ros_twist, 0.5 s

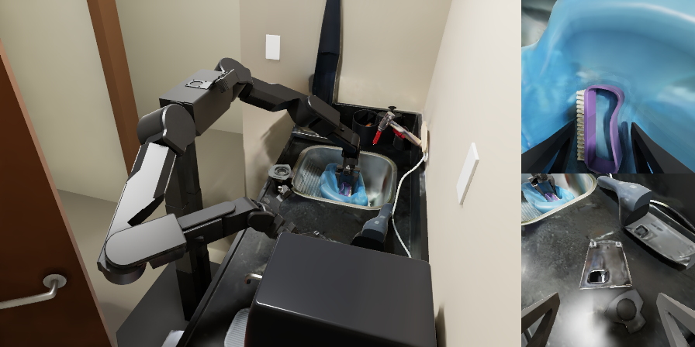R 459 -169 200, 46 61 -64, 80 -60 0, 99. L 546 466 -73, 2 -36 -93, -100 -5 -1, 57. Base. Camera 689 -983 959, -29 77 -56, 93 36 0

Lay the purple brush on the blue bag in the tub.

right_twist: {linear: {x: 0.000, y: 0.000, z: 0.000}, angular: {x: 0.00, y: 0.00, z: 0.00}}
right_gripper: {position: 0.100}
left_twist: {linear: {x: -0.029, y: 0.006, z: 0.090}, angular: {x: 0.05, y: 0.06, z: 0.02}}
left_gripper: {position: 0.058}
cmd_vel: {linear: {x: 0.000, y: 0.000}, angular: {z: -0.002}}
